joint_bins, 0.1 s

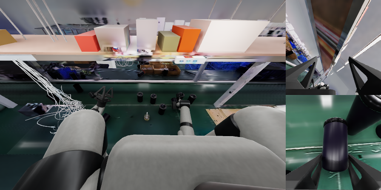R joints 8 -5 13 -100 -21 55 -20, 564 -270 29, 59 -4 -81, -7 -100 0, 60. L joints 18 12 35 -101 84 54 -64, 487 303 308, 61 -39 69, -70 14 70, 89. Torso joints 701. Base. Camera 63 58 673, 71 0 -71, 1 -100 1

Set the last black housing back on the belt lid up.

129 128 127 124 128 130 128 52 128 129 127 128 127 128 128 255 128 128 128 128
